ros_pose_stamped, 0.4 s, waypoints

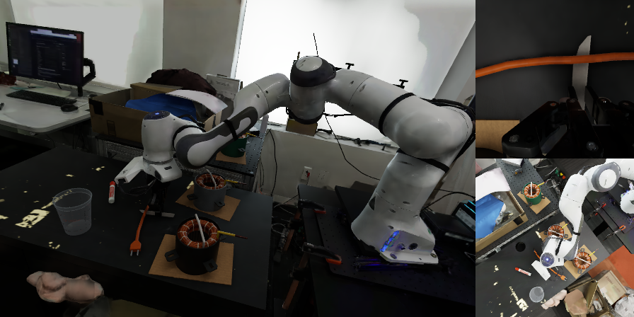R 678 -19 19, -2 0 -100, 12 -99 0, 18. Camera 406 577 572, 6 -90 -44, -98 -14 16
pose: {position: {x: 0.6782, y: -0.0189, z: 0.0186}, orientation: {x: 0.998, y: 0.062, z: -0.009, w: 0.001}}
gripper: {position: 0.0179}

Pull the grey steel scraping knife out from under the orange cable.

pose: {position: {x: 0.6281, y: -0.0241, z: 0.0239}, orientation: {x: 0.999, y: 0.050, z: -0.006, w: 0.000}}
gripper: {position: 0.0000}
